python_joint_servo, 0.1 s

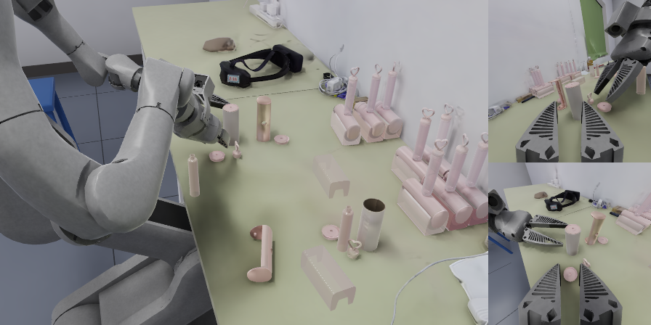R joints -65 -33 -55 -126 56 -60 -26, 405 132 52, 41 56 -72, 80 -60 -1, 47. L joints 89 63 49 -68 -44 -58 -23, 449 236 62, 69 -71 -16, -73 -65 -23, 61. Camera 161 -839 677, 26 78 -57, 95 -31 0
right.servo_j([-1.133, -0.582, -0.961, -2.206, 0.985, -1.048, -0.462])
right.gripper.move(0.047)
left.servo_j([1.560, 1.099, 0.847, -1.183, -0.767, -1.008, -0.410])
left.gripper.move(0.061)

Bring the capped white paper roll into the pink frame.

right.servo_j([-1.135, -0.562, -0.969, -2.192, 1.013, -1.046, -0.519])
right.gripper.move(0.049)
left.servo_j([1.564, 1.107, 0.857, -1.203, -0.840, -0.982, -0.464])
left.gripper.move(0.062)
